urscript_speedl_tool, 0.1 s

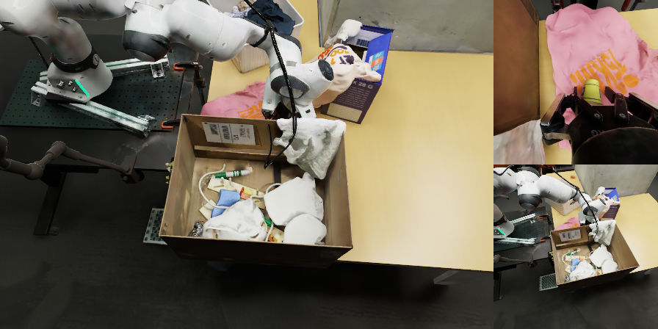R 72 1016 687, -45 89 5, 15 1 99, 69. Camera 1046, 0 89 46, 100 0 0

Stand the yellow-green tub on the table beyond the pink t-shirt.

speedl(in_tool([-0.002, 0.000, 0.002, 0.00, 0.00, 0.00]), a=5)
rq_move(56)
